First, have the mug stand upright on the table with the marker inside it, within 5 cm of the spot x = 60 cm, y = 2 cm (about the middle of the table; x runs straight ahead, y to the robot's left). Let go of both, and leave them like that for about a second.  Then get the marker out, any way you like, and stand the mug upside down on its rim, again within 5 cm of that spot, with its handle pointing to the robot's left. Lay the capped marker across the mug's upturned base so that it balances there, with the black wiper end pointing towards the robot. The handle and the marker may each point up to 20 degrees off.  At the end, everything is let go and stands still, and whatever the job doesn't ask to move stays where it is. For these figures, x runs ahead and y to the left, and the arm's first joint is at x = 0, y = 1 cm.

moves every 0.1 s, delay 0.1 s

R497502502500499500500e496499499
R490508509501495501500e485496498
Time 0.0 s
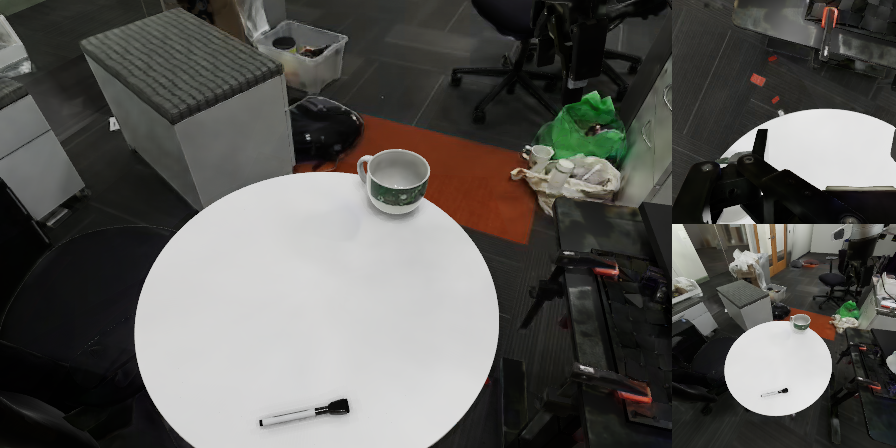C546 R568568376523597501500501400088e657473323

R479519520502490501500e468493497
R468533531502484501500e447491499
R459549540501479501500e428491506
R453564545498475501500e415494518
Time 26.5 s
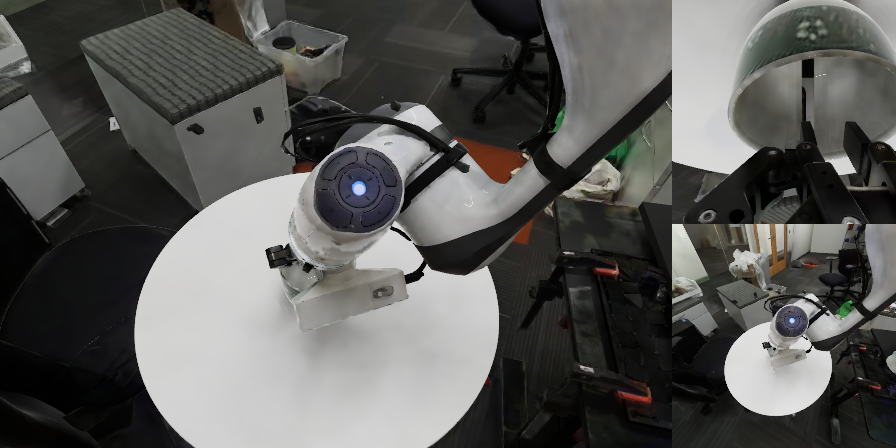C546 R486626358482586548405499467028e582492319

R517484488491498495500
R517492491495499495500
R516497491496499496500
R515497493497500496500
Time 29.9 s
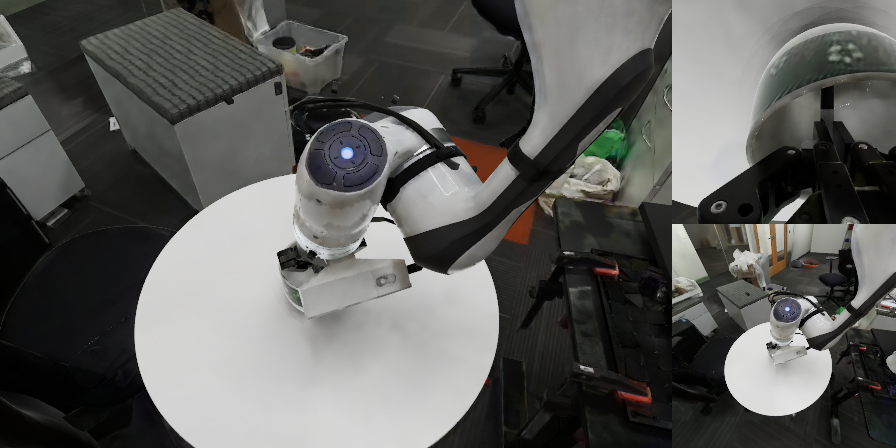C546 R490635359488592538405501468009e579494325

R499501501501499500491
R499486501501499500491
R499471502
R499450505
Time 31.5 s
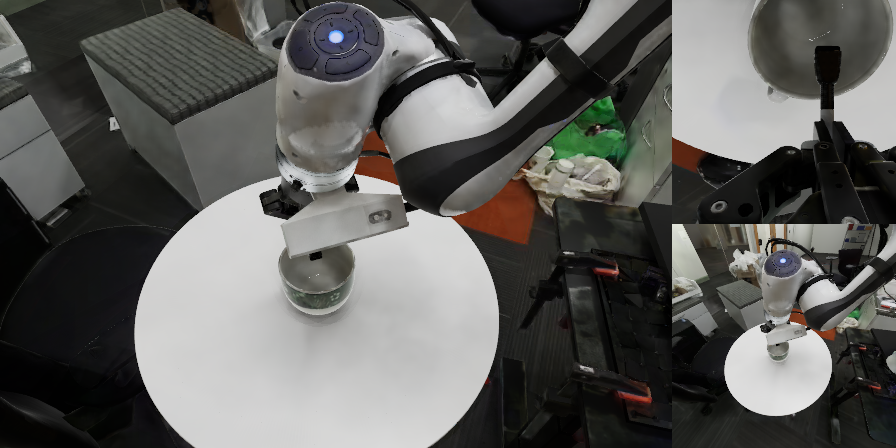C546 R487610363486591539405500468009e591484327

R504497499
hold
R499502500
R498503501
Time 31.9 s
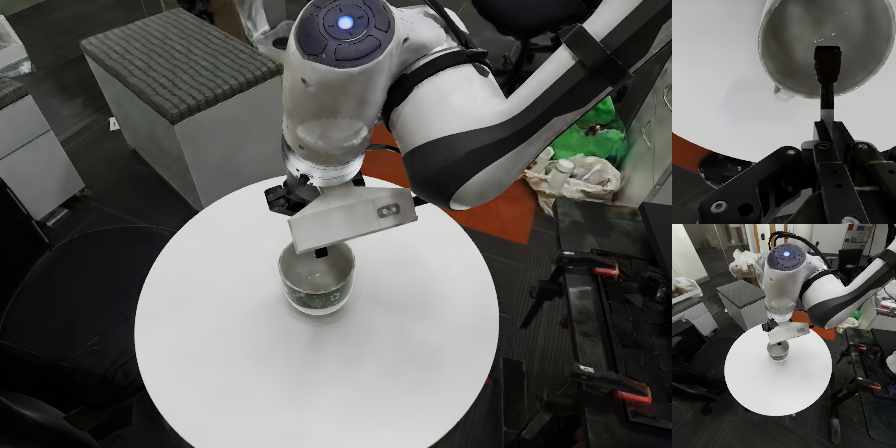C546 R488608362487591539405500467009e594483327

R497502501
R497502501
R497502501
R497502501
R497502501
R497502501
R505504495495499498491
R514506489491498497491
R524508483485497495491
R533509479483496494491
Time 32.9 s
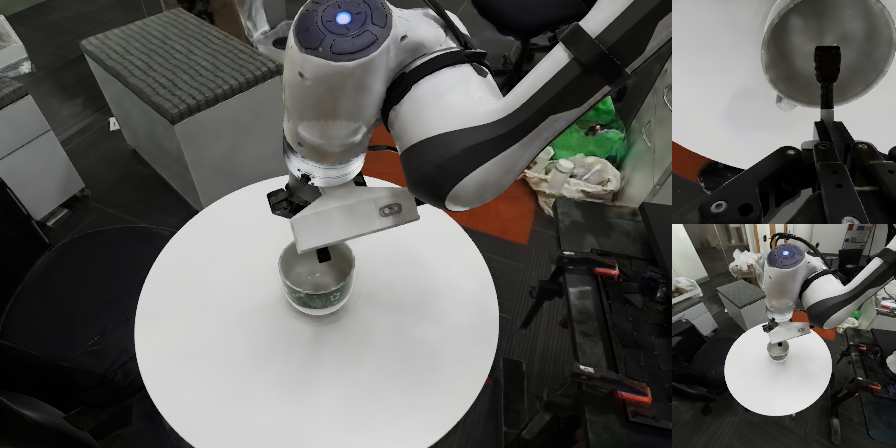C546 R490610360489594534406501467009e594483327

R540510476480495493491
R543510474480495493491
R535505480485496495491
R536507480486496495491
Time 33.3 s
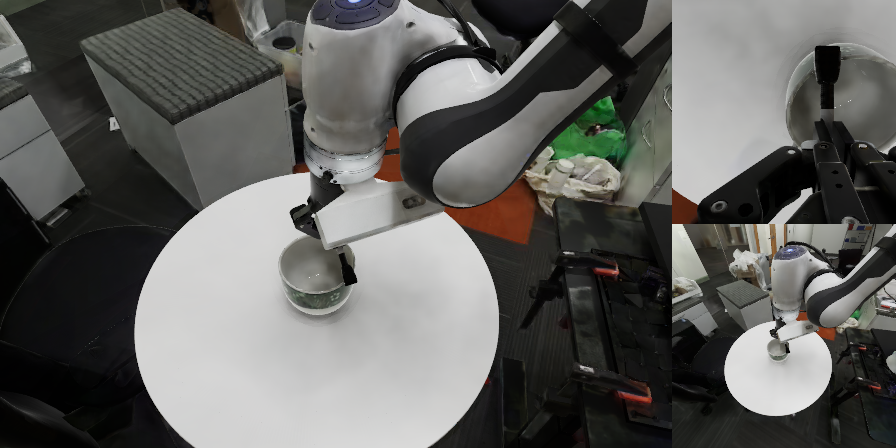C546 R499616354495599514407501464009e596482330

R538510479484495494491
R533508482487496494491
R535511482486496494491
R536514481485496493491
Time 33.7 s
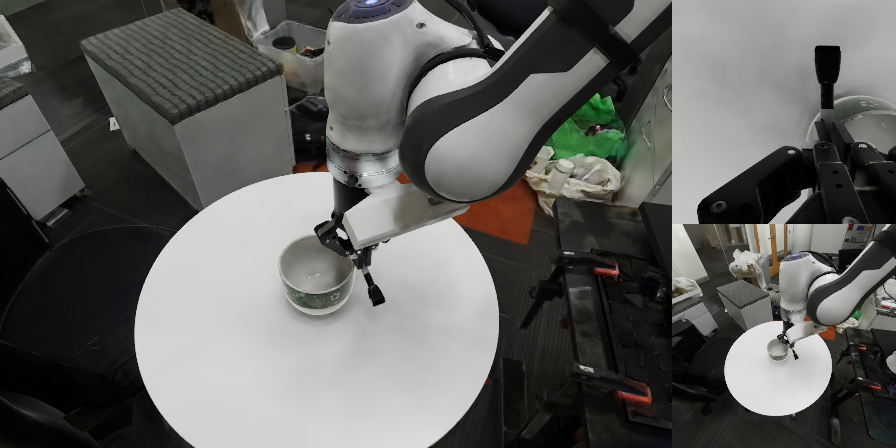C546 R507620348501600499408500460009e597481332

R531511484487497494491
R531516485487497494491
R531521484487497494491
R528523484488497494491
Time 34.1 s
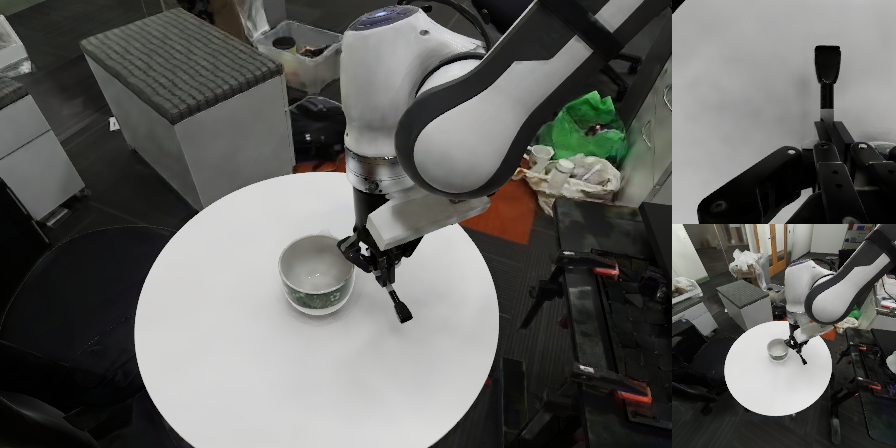C546 R516625342507599485410500457009e597481334

R526530486489497494491
R522533488490497494491
R518531490491498495491
R513529494493499496491
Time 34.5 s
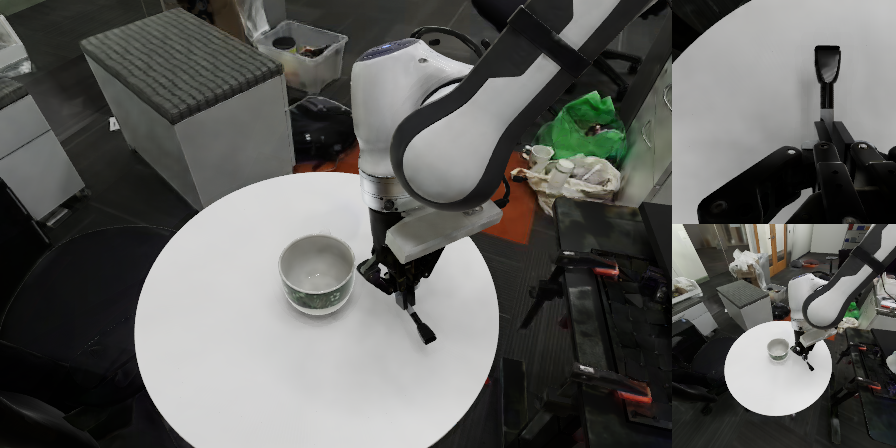C546 R523633337513596474411500454009e594484336

R507525497496500498491
R502522499497500499491
R499519500
R497516501
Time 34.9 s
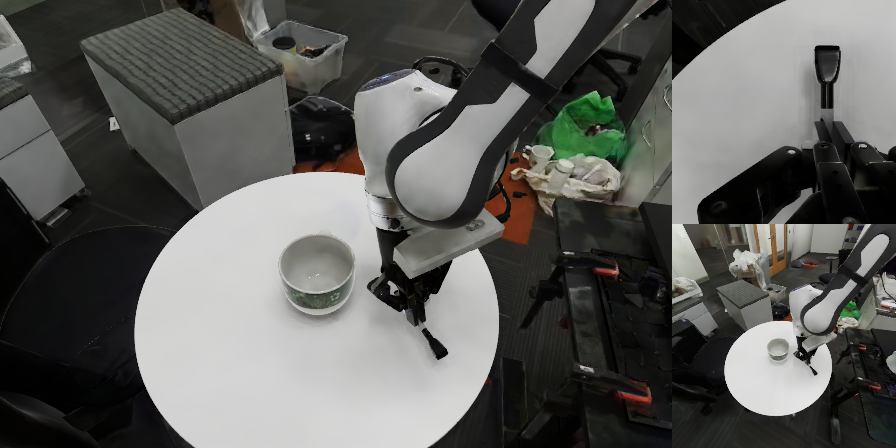C546 R527640335517594469412501453009e590487339

R496512502
R496510503
R496510503
R496511503
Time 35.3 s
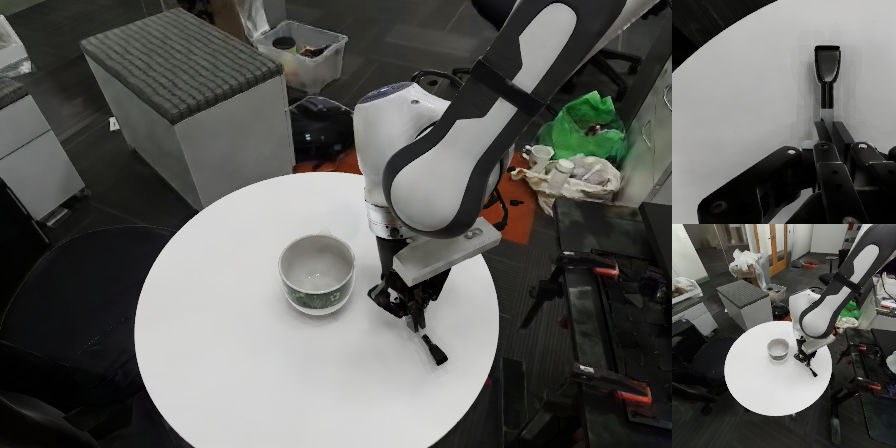C546 R527643335517593468412501453009e587489340

R496510503
R496509503
R496508503
R496506504
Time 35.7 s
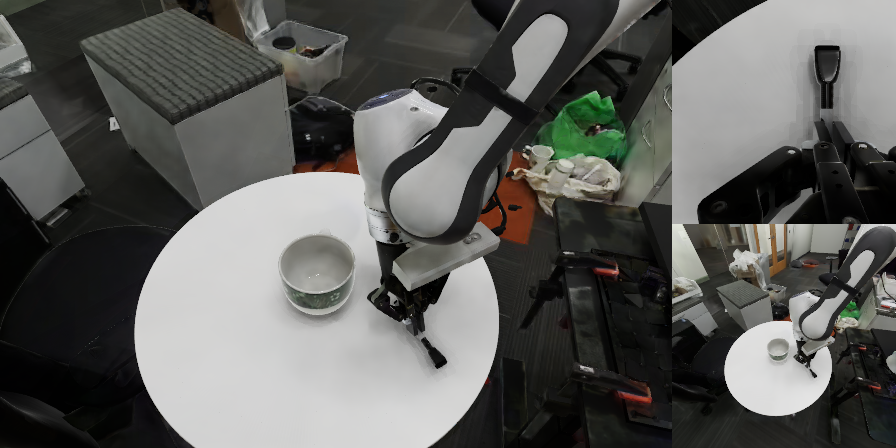C546 R527645335517593468412501453009e586490340

R496505504
R496504504
R496503503
R496503503500501501531
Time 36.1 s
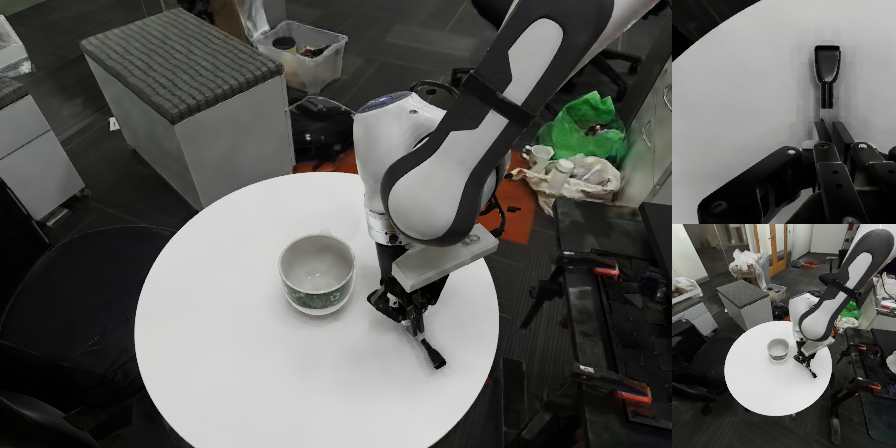C546 R527646335517593468412501453009e585491340

R496503503500501501531
R497503503500501500530
R498502502500500500519
R499501501500500500510
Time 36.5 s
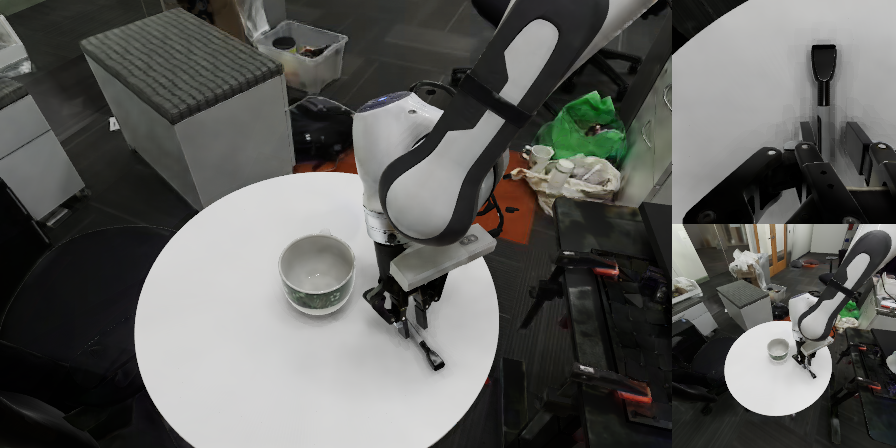C546 R526647336517593468411500454034e585491341

hold
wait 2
R500490500
R500480501
R499464504499501499500
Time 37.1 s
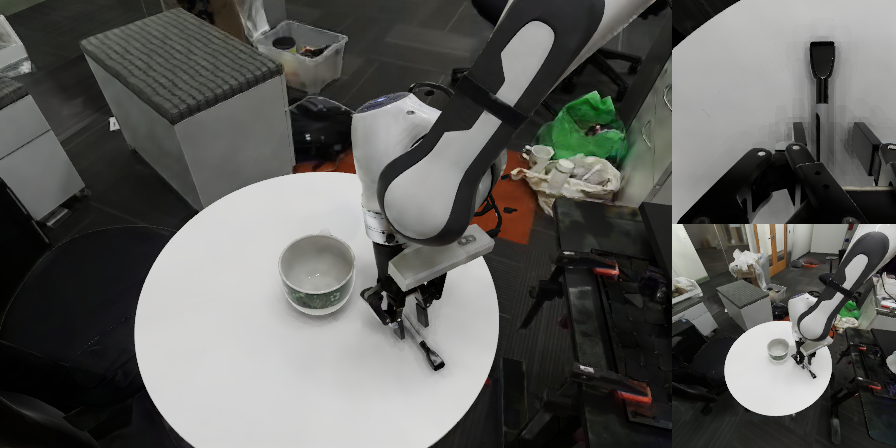C546 R526647336516593468411500454040e585491341

R499450506498502498500
R496435513495505496500
R494427518493508495500
R490425525490511494500
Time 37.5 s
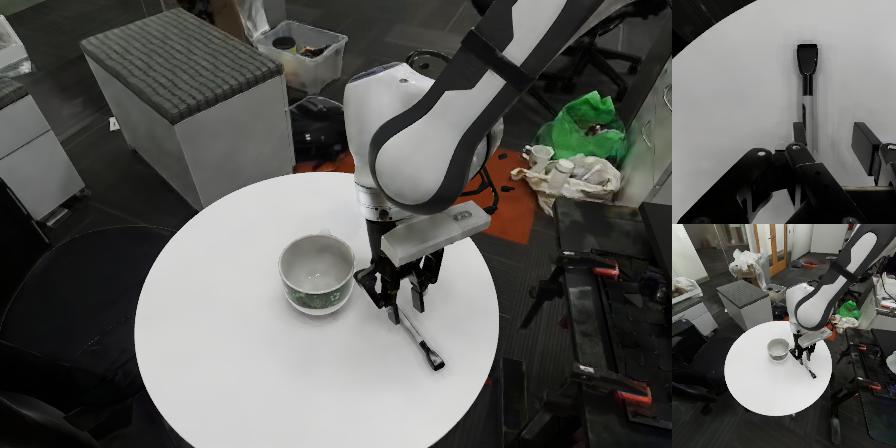C546 R523636338516592465411499455040e590488341

R487427529488513493500
R484436533486515492500
R481445535485516492500
R478460536484517492500
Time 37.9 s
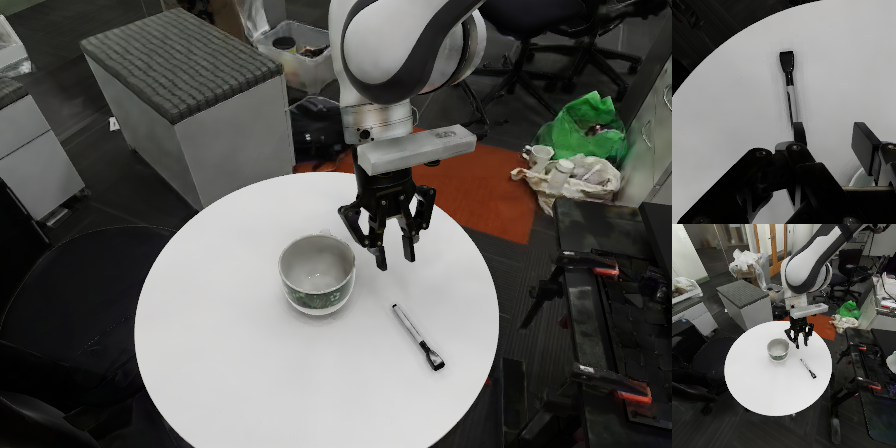C546 R518616347515586452406497466040e596484344

R476473536483517492500
R480487527486513492500
R478500528485512492500
R476507529484513492500
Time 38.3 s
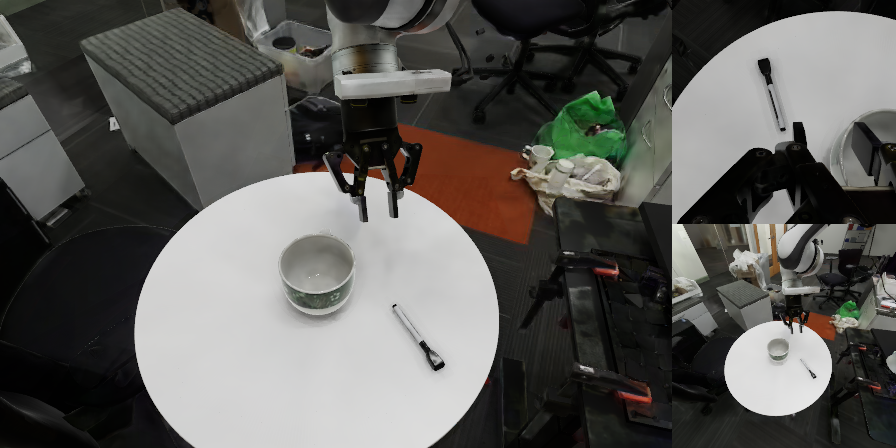C546 R512607358509578438402496481040e594488351

R480507522488510493500
R480514525488511494500
R480519525487511494500
R481519523487510494500
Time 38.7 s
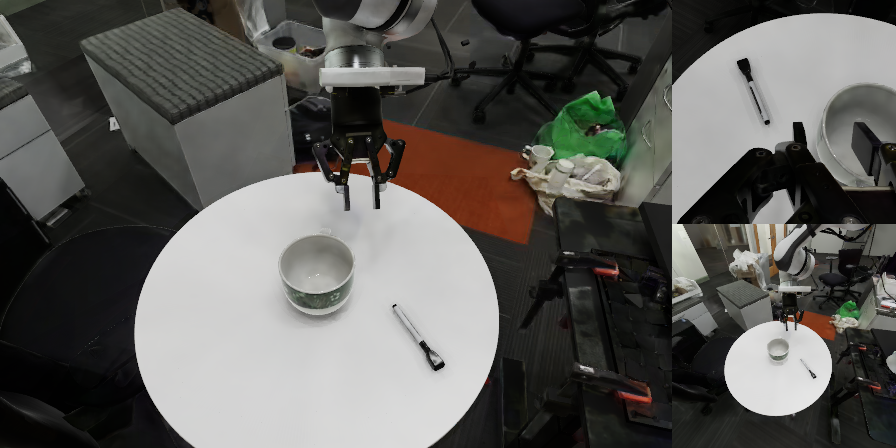C546 R506610365503569428400496492040e589497360

R482525524487510495500
R482531524488510495500
R482533523488509495500
R483536520489508495500
